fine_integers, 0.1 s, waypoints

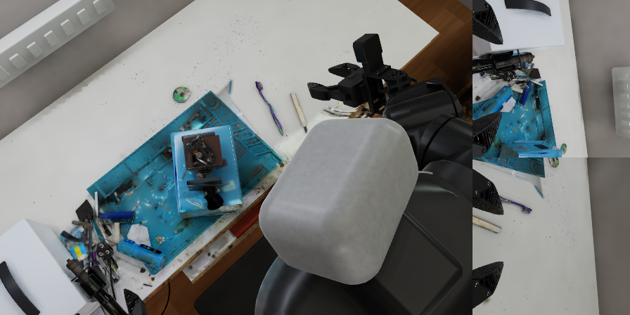R 343 -377 141, 74 -4 -67, -9 -100 -3, 68. L 273 337 207, 80 -21 -57, -26 -97 -1, 92. Camera 112 126 1013, 23 -21 -95, -67 -74 0
34331,-37687,14068,28652,-1512,12676,6801,27291,33746,20723,26609,-3532,14043,9240

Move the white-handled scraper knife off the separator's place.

31312,-33578,10068,28108,-4889,10583,5179,27291,33746,20722,26609,-3532,14043,9240
